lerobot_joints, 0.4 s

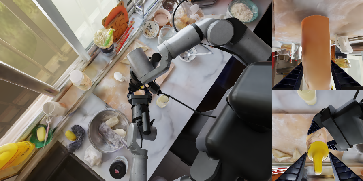R joints -118 -24 97 -68 67 -71 -25, 417 46 190, 0 0 -100, -2 100 0, 60. L joints -32 60 -52 -115 31 19 -113, 411 38 116, 53 -67 -53, 78 62 0, 63. Camera 296 225 1039, 12 -17 -98, -81 -58 0
{"right_j1.pos": -117.9, "right_j2.pos": -24.0, "right_j3.pos": 97.3, "right_j4.pos": -68.1, "right_j5.pos": 66.6, "right_j6.pos": -71.3, "right_j7.pos": -25.2, "right_grip.pos": 58, "left_j1.pos": -31.5, "left_j2.pos": 59.7, "left_j3.pos": -52.5, "left_j4.pos": -115.5, "left_j5.pos": 31.4, "left_j6.pos": 18.9, "left_j7.pos": -113.3, "left_grip.pos": 61}

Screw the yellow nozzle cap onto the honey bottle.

{"right_j1.pos": -119.4, "right_j2.pos": -21.7, "right_j3.pos": 99.0, "right_j4.pos": -65.6, "right_j5.pos": 64.6, "right_j6.pos": -72.1, "right_j7.pos": -5.2, "right_grip.pos": 18, "left_j1.pos": -31.5, "left_j2.pos": 59.7, "left_j3.pos": -52.6, "left_j4.pos": -115.5, "left_j5.pos": 31.4, "left_j6.pos": 19.0, "left_j7.pos": -113.3, "left_grip.pos": 22}
